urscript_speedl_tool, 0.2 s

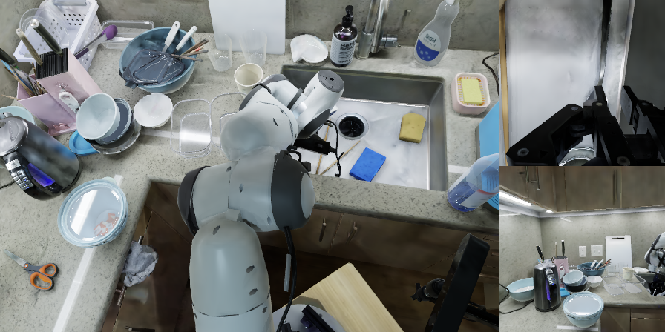R 19 1027 576, -29 96 5, -94 -29 18, 22. Camera 964, -10 89 43, 99 11 0

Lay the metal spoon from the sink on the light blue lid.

speedl(in_tool([-0.014, 0.000, 0.094, 0.00, -0.03, 0.08]), a=5)
rq_move(192)
